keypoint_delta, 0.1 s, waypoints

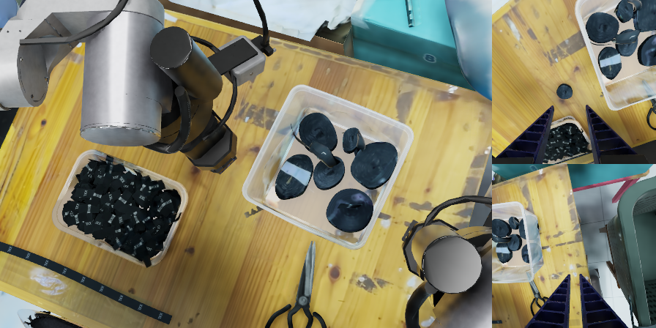R 84 725 75, 2 96 28, 85 13 -51, 15. L -190 762 228, 7 100 7, 65 1 -76, 49. Camera 854, -18 95 25, 98 19 0

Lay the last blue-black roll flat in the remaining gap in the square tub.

R501500501503500497496499501 L496508503498501493494501501
